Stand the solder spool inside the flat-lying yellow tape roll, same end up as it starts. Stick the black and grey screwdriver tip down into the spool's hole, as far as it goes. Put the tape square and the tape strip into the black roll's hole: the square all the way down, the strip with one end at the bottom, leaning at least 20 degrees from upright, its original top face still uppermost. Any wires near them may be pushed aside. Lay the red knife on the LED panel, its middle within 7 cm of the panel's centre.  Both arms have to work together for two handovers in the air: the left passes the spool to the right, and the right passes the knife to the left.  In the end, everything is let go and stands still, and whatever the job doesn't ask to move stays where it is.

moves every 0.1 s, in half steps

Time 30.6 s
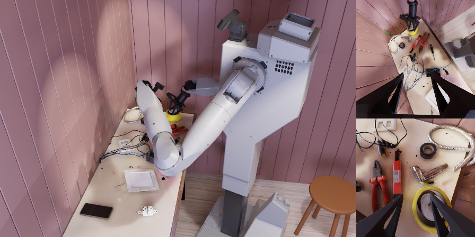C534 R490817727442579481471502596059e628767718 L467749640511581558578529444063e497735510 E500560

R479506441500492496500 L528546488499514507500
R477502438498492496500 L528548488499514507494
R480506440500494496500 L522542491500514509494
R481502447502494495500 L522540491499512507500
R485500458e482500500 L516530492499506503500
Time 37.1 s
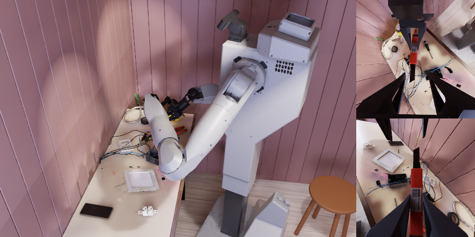C534 R484785658425550457438467571025e628770714 L476767639512582556562537431053e503738506 E500560

R500494478499496507490
R501494479499498507490
R499494480499498507490
R501496479500496504490
R502496477500496504490
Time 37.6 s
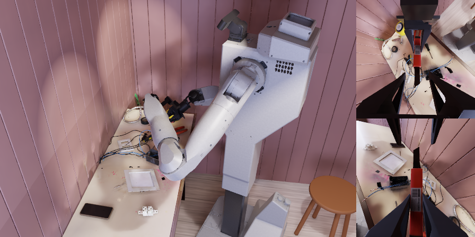C534 R484785654424547456437464569025e628770713 L476767639512582556562537431053e503738506 E500560

R500494487
R498492492
R497494495
R497494495
R498494496
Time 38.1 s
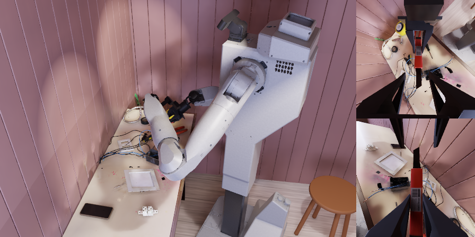C534 R484784653424546455437464569025e628770712 L476767639512582556562537431053e503738506 E500560

hold
hold
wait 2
L505518509498502501500
L506530517
L511534521499504498500
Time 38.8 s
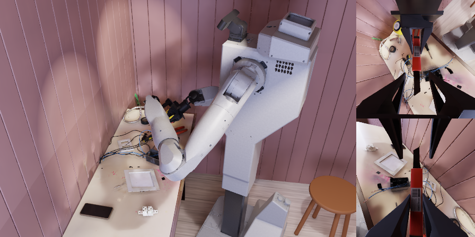C534 R484784653424546455437464569025e628770712 L478772640513583554562536430053e503740507 E500560

L505520518
L500514513500502500494
L499512512500500500494
L501512511
L503510510
